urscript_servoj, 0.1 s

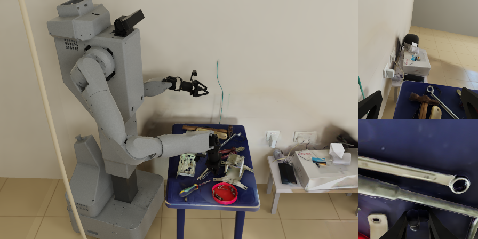R joints -52 -31 81 81 54 32 64, 603 -76 13, 18 -1 -98, 3 100 0, 24. L joints -29 -6 8 -138 13 29 -13, 434 308 271, 94 27 -21, 31 -93 19, 89. Camera 860 -1457 1302, -26 78 -56, 95 32 0
servoj([-0.9091, -0.5454, 1.4078, 1.4124, 0.9446, 0.5532, 1.1234]) # right
rq_move(187) # right
servoj([-0.5056, -0.1006, 0.1401, -2.4155, 0.2222, 0.5103, -0.2289]) # left
rq_move(3) # left

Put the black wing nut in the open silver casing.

servoj([-0.9134, -0.5494, 1.4016, 1.4189, 0.9364, 0.5564, 1.1245]) # right
rq_move(255) # right
